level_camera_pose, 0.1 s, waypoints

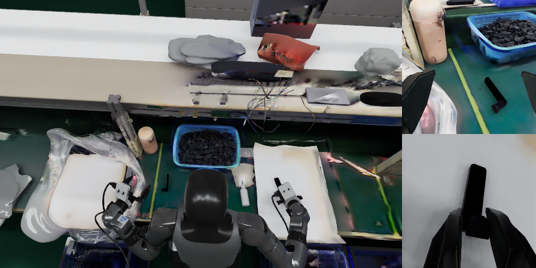R 374 1020 325, -9 64 76, 87 -31 37, 22. L -229 915 321, 44 26 86, 90 -7 -43, 82. Camera 1074, 1 86 51, 100 -2 0
R594755331491564576587469537022 L443729330544526586590493457082

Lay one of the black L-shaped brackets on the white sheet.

R595756332492564577587467536000 L443729330544526586590493456082
